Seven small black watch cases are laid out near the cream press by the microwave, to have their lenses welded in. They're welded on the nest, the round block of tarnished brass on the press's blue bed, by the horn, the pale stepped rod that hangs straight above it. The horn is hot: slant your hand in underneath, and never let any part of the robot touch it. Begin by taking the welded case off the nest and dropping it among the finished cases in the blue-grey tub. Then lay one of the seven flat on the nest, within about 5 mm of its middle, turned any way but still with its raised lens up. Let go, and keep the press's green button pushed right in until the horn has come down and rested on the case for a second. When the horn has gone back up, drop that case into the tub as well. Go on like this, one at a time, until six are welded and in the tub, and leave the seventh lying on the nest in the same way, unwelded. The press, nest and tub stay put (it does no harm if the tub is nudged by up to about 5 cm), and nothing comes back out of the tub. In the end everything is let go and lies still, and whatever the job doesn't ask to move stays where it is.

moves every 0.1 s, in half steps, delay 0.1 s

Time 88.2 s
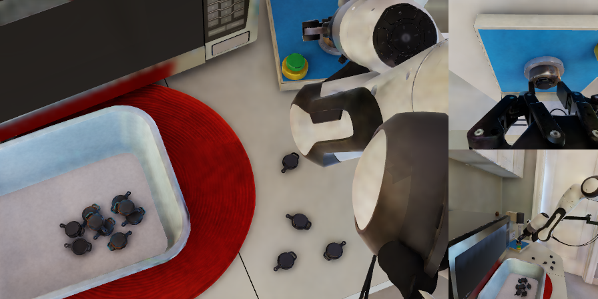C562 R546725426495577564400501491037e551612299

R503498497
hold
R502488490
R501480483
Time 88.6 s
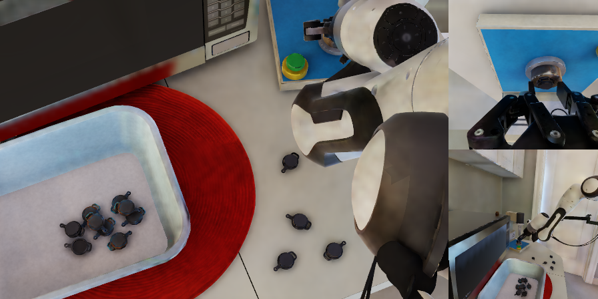C562 R546725426495577564400502491037e551611299

R499470467
R498462454
R486456436498500504500
R475452420496498505500
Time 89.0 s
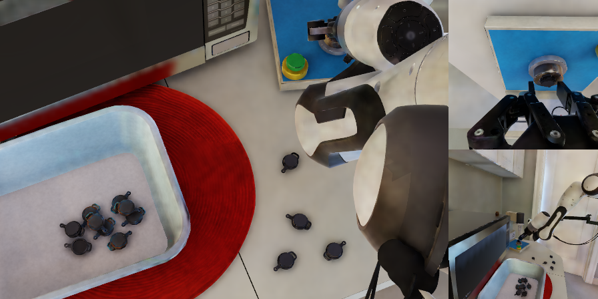C562 R548722423496577564400502491037e551607299

R448466427491498505463
R432478439488496504463
R426488454488496502466
R442496467490498502475
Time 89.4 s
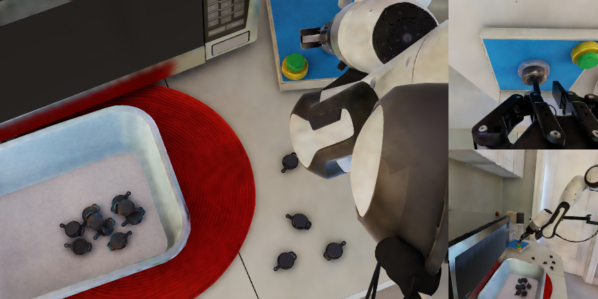C562 R542719416495579561401501490020e549598297

R452500474491498501485
R463502478491498501495
R468502483491498501500
R469500485491500501500
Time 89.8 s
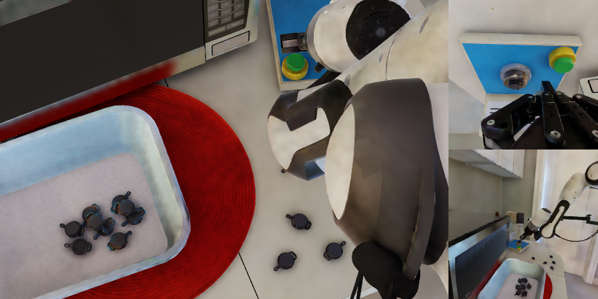C562 R535719414494582557401501488000e545596297

R469498487493500501500
R474496489
R474496489
R476498490495500502500
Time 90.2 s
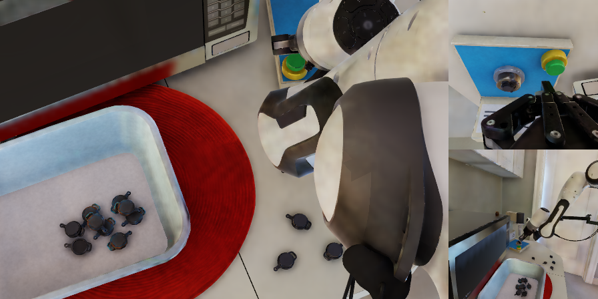C562 R532720413494583555401502487000e543595297

R474500489495500502500
R476498490
R479496493
R485496494
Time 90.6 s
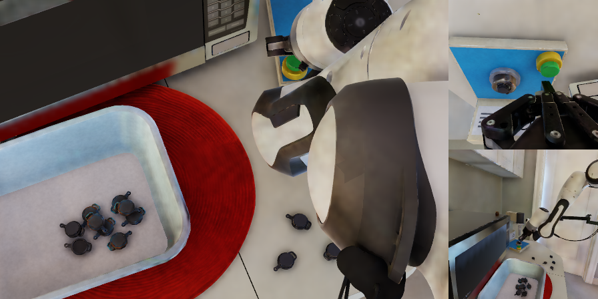C562 R531720412494584553401502487000e542595297

R487496495
R490494494
R490494494
R490496494
R492496494
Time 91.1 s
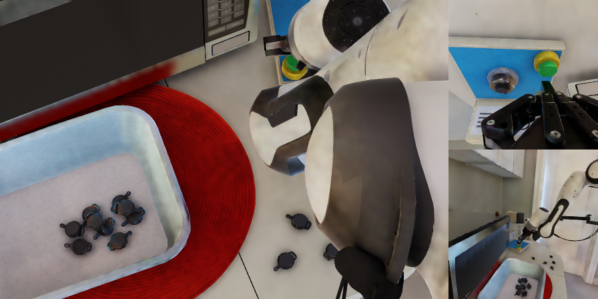C562 R530720412494584553401501487000e542595297

R493498495
R497498497
hold
hold
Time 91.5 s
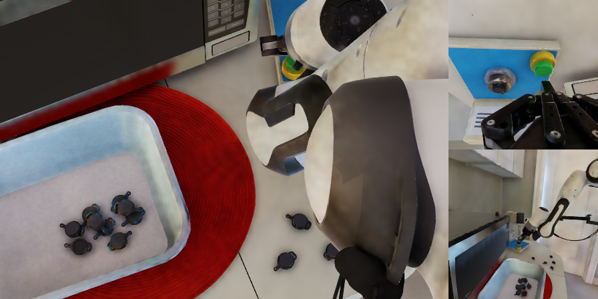C562 R529720412494585553401500487000e542594297

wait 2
R502516505
R501530507
R501536509
R500540511
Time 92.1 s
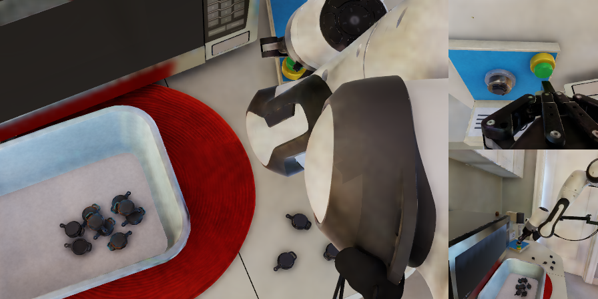C562 R529721411494585552401500487000e542594297

R501538513
R501536520
R501534524
R501532524
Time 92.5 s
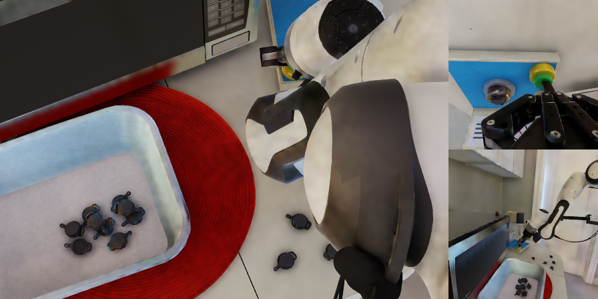C562 R529724409494586551401500488000e542596297

R501536520
R502542512
R502548505
R503556497
R502562494
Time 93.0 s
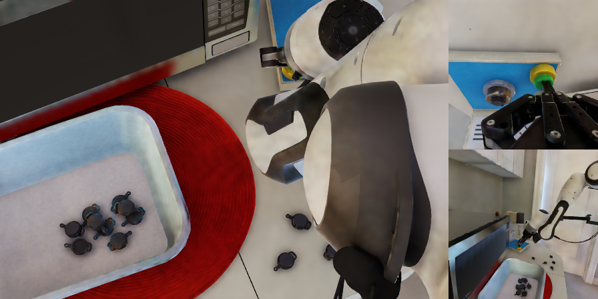C562 R529725410493586551401500488000e542596298

R503566493
R504572491
R503576488
R504582486
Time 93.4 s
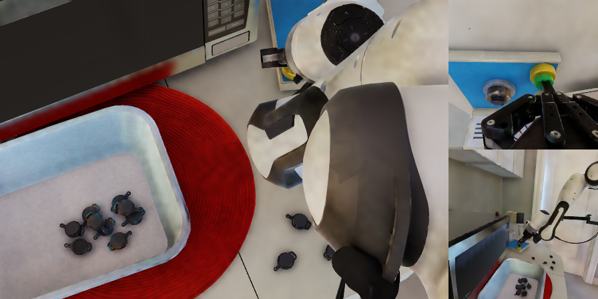C562 R529725410493585553401499488000e542597298

R504586484
R504592484
R503596482
R504602480
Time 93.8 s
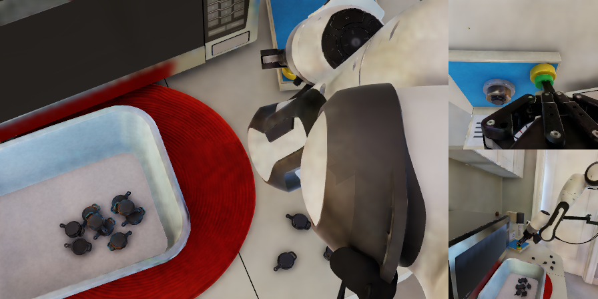C562 R529725410493584554401499487000e541597298

R505606478
R505612476
R504616474494498498500
R504616474494498498500
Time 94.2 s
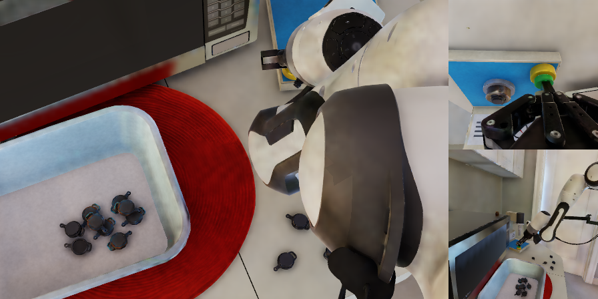C562 R529725410492583555401499487000e541597298

R504616474493498497500
R504616474493498497500
R506616474493498497500
R504616474493498497500
R504616474493498497500
R504616474493498497500
R506616474493498497500
R506616474493498497500
R504616474493498497500
R504618474493498497500
R504622474493498497500
R505624472493498497500
R505628472493498497500
R505628472493498497500
R505628472493498497500
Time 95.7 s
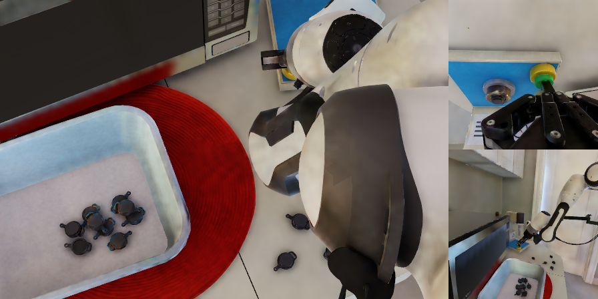C562 R529725410492583555401499487000e541597298

R505626472493498497500
R505626472493498497500
R505624472491498496500
R505622472491498496500
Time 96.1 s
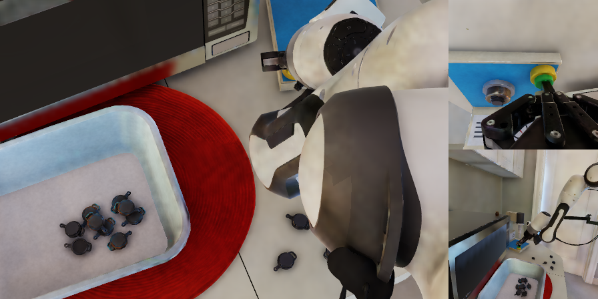C562 R529725410492583556401499487000e541598298

R505620472491498496500
R505616472491498496500
R505614472491498496500
R505612472491498496500
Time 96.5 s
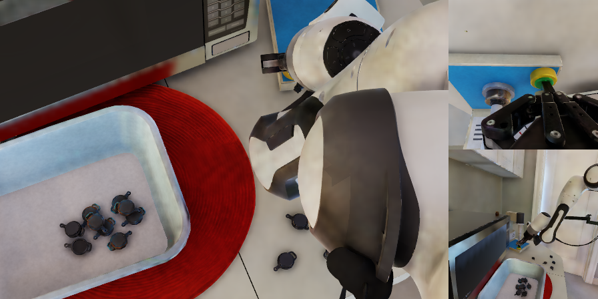C562 R529726410492583556401499487000e541599298

R505612472491498496500
R505612472491498496500
R505612472491498496500
R505612472491498496500
